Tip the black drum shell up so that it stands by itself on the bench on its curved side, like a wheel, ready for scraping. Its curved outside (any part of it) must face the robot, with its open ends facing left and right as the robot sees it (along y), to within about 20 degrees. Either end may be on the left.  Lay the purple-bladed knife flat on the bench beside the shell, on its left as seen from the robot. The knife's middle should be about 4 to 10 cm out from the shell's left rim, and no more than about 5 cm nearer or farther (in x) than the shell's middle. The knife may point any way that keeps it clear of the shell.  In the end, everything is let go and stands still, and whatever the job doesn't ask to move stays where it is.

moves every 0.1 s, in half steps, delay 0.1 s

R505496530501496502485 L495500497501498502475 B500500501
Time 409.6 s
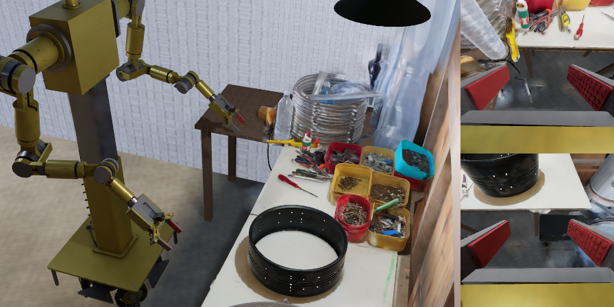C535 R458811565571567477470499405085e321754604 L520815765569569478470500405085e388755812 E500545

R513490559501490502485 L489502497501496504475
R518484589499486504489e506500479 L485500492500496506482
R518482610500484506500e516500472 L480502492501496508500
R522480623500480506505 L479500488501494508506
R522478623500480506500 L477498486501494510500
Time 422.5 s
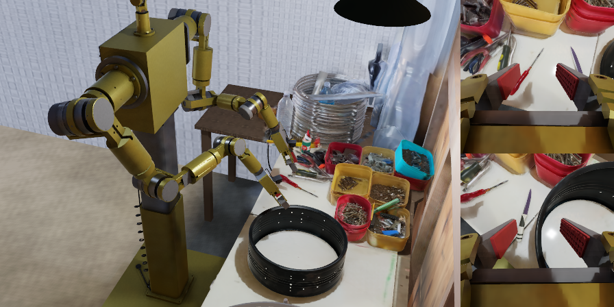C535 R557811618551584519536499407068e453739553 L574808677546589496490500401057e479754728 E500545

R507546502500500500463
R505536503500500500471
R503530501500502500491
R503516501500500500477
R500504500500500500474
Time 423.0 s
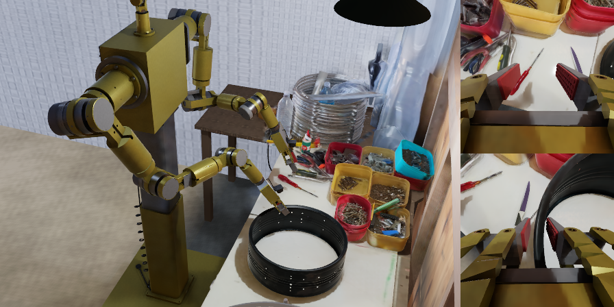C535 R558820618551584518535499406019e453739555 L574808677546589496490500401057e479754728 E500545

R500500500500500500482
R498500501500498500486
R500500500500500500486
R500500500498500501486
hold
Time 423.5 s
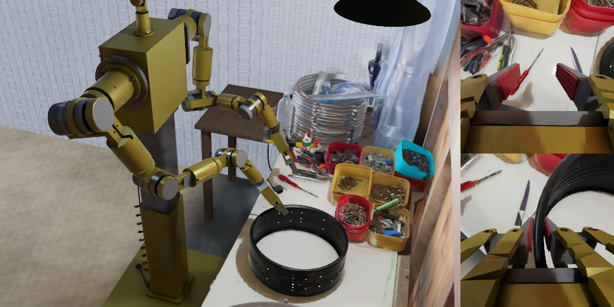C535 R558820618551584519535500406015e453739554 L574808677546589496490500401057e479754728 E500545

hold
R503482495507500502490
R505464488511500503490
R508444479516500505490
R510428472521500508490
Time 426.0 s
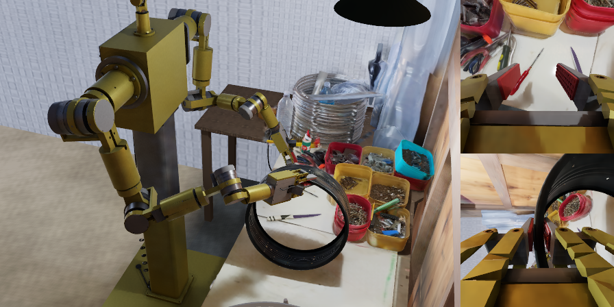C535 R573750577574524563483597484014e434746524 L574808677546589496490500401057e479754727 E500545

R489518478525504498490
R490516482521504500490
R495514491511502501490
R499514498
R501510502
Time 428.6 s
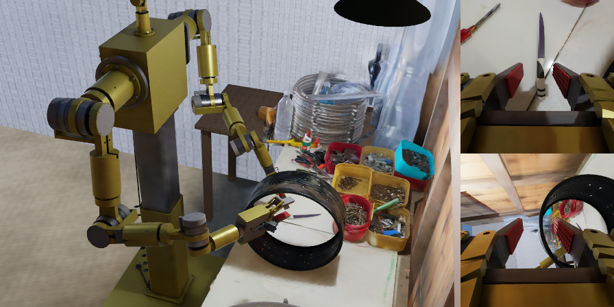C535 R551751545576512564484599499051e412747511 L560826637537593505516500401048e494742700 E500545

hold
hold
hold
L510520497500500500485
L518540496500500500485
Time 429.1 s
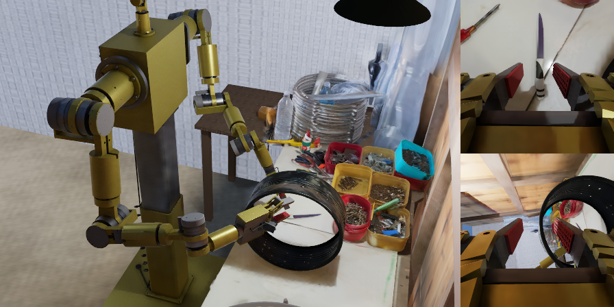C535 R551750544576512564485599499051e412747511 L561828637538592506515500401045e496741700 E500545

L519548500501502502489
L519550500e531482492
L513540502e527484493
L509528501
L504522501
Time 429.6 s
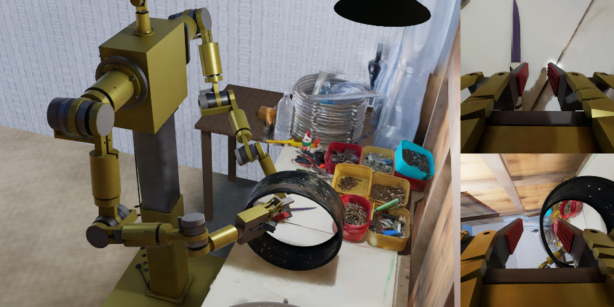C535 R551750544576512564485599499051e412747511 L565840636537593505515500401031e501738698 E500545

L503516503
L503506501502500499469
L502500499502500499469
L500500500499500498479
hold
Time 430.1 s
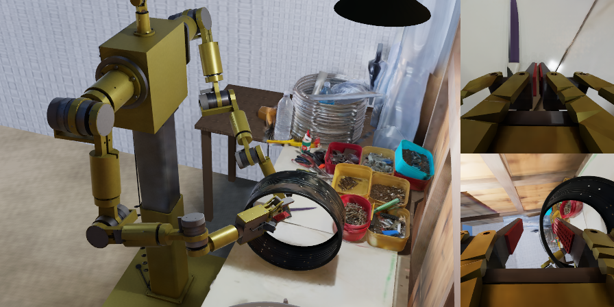C535 R551750544576512564485599499051e412747511 L566841636538593505514500401000e501737696 E500545

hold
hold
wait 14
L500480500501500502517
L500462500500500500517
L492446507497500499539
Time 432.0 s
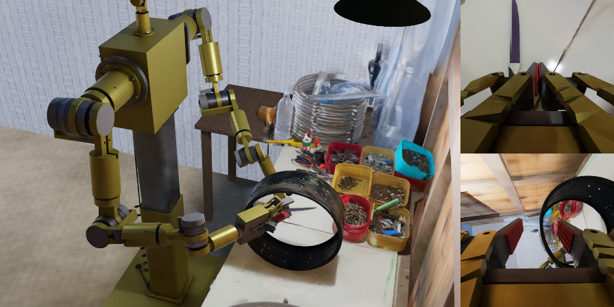C535 R551750544576512564485599499051e412747511 L566837636538592505515500401012e500739699 E500545

L482434516498500501528
L471454528500500500528
L463480535498500501515
L467492534498500501509
L475498527
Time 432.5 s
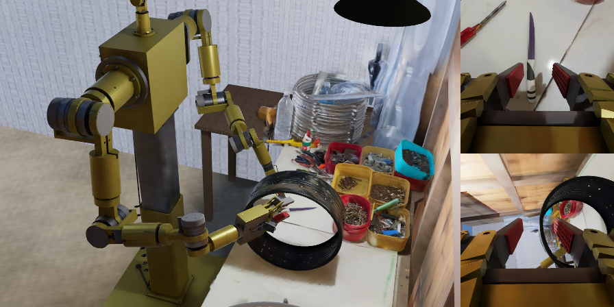C535 R551750544576512564485599499051e412747511 L558827644537593505515499401048e496744708 E500545

L485500513
L495502504
hold
hold
L513518502502500499485
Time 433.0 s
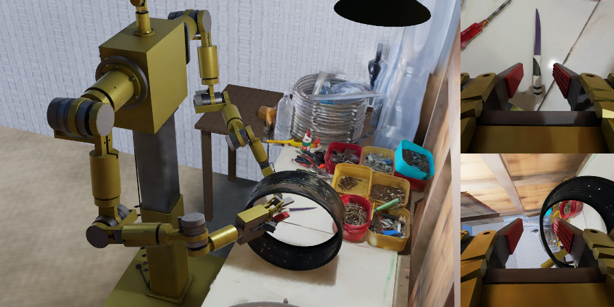C535 R551750544576512564485599499051e412747511 L556827646537593505515499401048e495746711 E500545

L525536505502500499485
L526546509503500501489
L523546507
L515540508
L506534505
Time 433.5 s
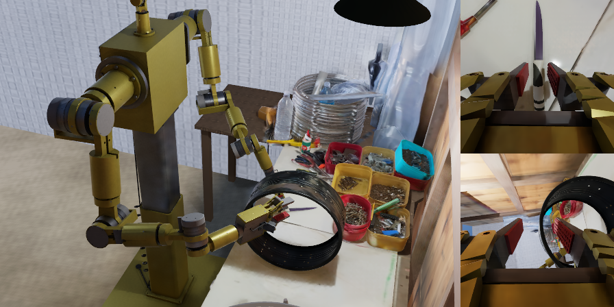C535 R551750544576512564485599499051e412747511 L562838647537593506514501401031e497745710 E500545

L503522501
L503516501
L502508499500502500469
L502500499500502500469
L501500502500500500479
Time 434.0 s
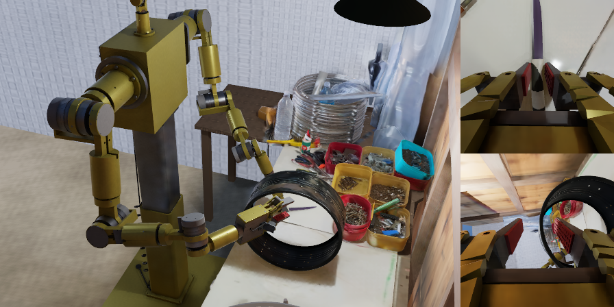C535 R551750544576512564485599499051e412747511 L562842647537593506514501401022e498744709 E500545

L500500500500500500479
L500500500500500500479
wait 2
L496480499
L489460499
L491454486500516500490
L495454472499534498490
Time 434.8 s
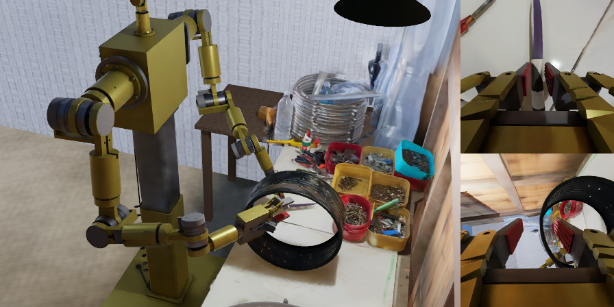C535 R551750544576512564485599499051e412747511 L561835645537593504508500400022e498745711 E500545

L507472468497542499490
L513492469498546501490
L517496467500548500490e513498515
L518500465500548500490e511496509
L516502459500546500490
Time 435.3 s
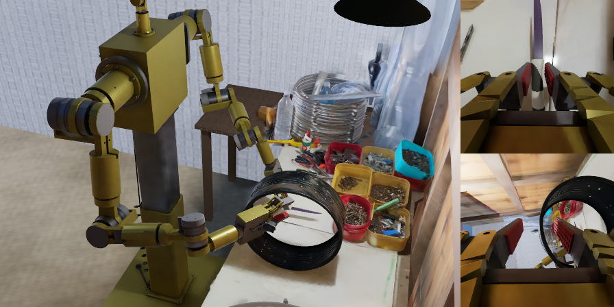C535 R551750544576512564485599499051e412747511 L563831636535593486464500407022e503744716 E500545

L519498454499548498490
L520498450500544500490
L517502442500540500490e521478466
L514520458500524500490e501488462
L507538470498510501490
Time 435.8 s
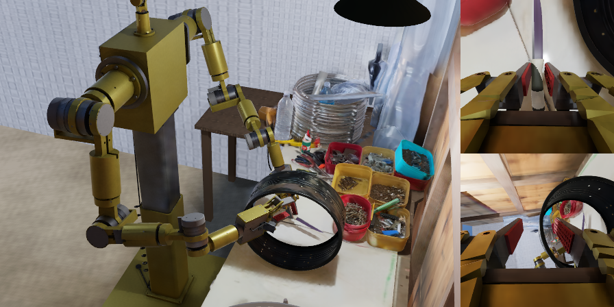C535 R551750544576512564485599499051e412747511 L568833623528592474432501427022e509739713 E500545

L503540489
L500534500
L498522501
L499514503
L500508500
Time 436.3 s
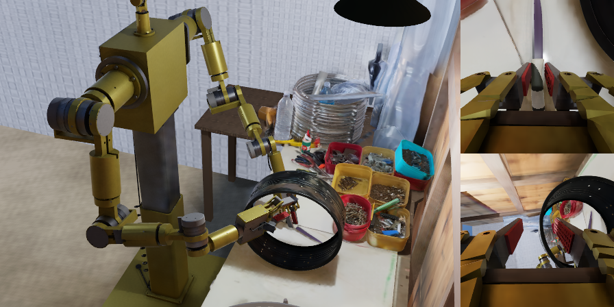C535 R551750544576512564485599499051e412747511 L568841621527592473430500429022e508738709 E500545

hold
hold
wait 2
L497498490
L494494481
L493498479
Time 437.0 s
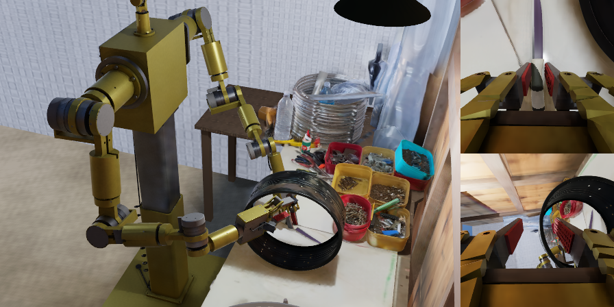C535 R551750544576512564485599499051e412747511 L568841619527592473430500429022e508738707 E500545

L496504480
L499504490
hold
hold
hold
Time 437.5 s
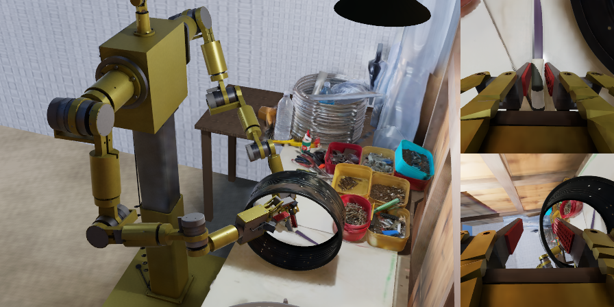C535 R551750544576512564485599499051e412747511 L567841617527592473430500429022e508736704 E500545

L500500500500500500514
L500500500500500500514
L500500500500500500513
L500500500500500500506
L497482503500500500512
L493464504500500500511
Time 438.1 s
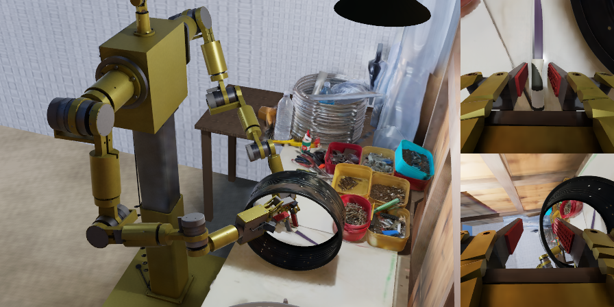C535 R551750544576512564485599499051e412747511 L567839617528592473430500429035e508737706 E500545

L485442513500502500509
L479424519
L469418529
L462418537e472530545
L462426537e469528533
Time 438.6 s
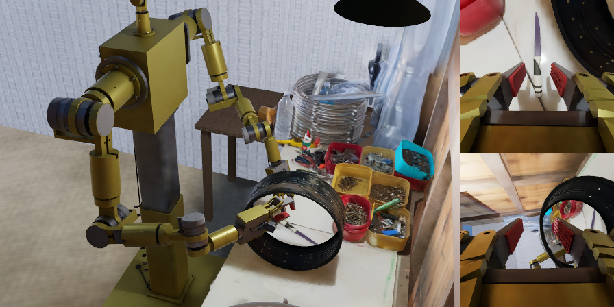C535 R551750544576512564485599499051e412747511 L561819624527592473429501429042e507742716 E500545

L464430532
L472452526
L480462515
L490482507
Le488506495
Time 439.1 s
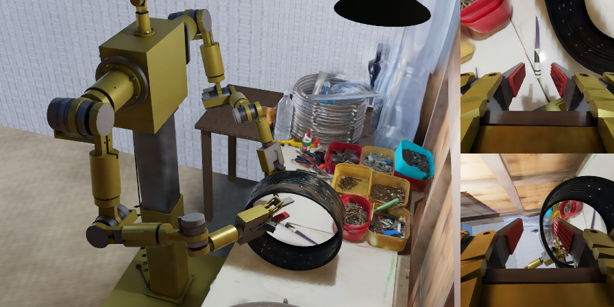C535 R551750544576512564485599499051e412747511 L554807629527592473429500429042e502745721 E500545

Le487504494
hold
hold
hold
hold
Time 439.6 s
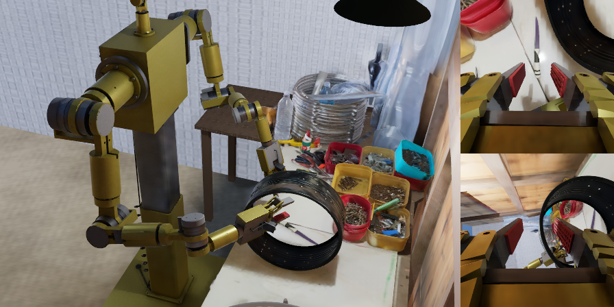C535 R551750544576512564485599499051e412747511 L554807629527592473429500429042e501746721 E500545

hold
hold
hold
hold
hold
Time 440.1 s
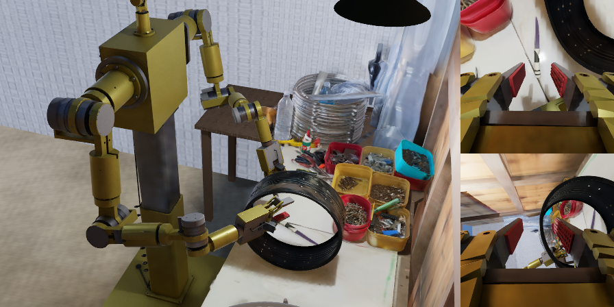C535 R551750544576512564485599499051e412747511 L554807630527592473429500429042e501746721 E500545

hold
hold
hold
hold
hold
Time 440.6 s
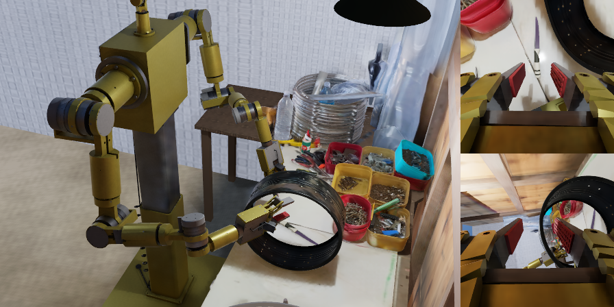C535 R551751544576512564485599499051e412747511 L554807630527592473429500429042e501746721 E500545

done
